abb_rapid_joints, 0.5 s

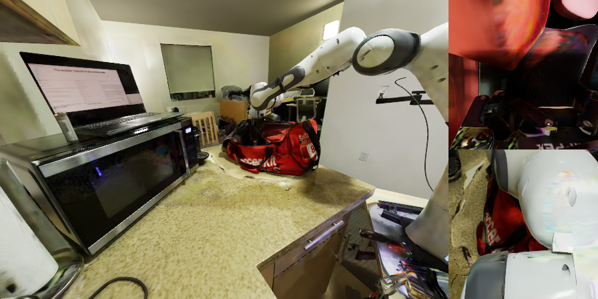R joints -18 35 0 -84 0 120 -24, 678 -218 81, 0 0 -100, -13 99 0, 88. Camera 347 613 408, 54 -76 -37, -83 -55 -7
MoveAbsJ [-18.0,34.8,0.1,-84.5,0.0,120.0,-24.4], vmax, fine, tool0;
g_MoveTo 88.2;

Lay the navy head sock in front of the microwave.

MoveAbsJ [-18.2,33.7,0.2,-86.5,0.3,120.8,-24.7], vmax, fine, tool0;
